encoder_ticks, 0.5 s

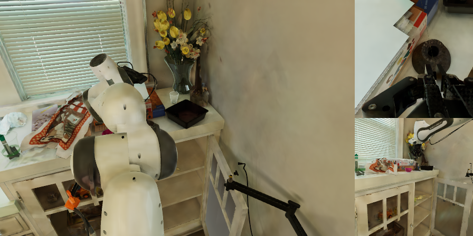R joints -30 34 13 -72 -34 125 -109, 737 -360 130, 22 -45 -87, -95 -28 -10, 12. Camera -123 -2 718, 67 -46 -58, -57 -82 0
1710,2431,2191,1231,1661,3468,803,12

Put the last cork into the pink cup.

1770,2393,2193,1185,1635,3417,881,0
